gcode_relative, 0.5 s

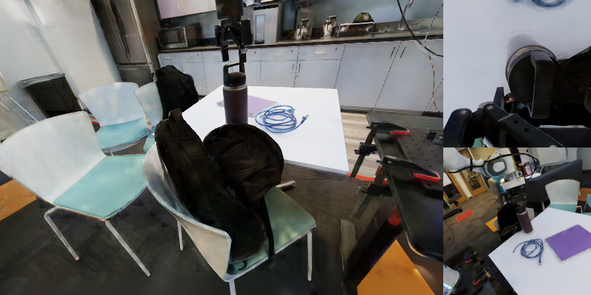R 645 -17 275, -3 0 -100, -85 53 3, 88. Camera 405 557 378, 40 -72 -56, -90 -43 -10

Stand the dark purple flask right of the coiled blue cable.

G91 G1 X-0.1 Y0.3 Z-9.5 A0.0 B0.1 C-0.7 S87.6
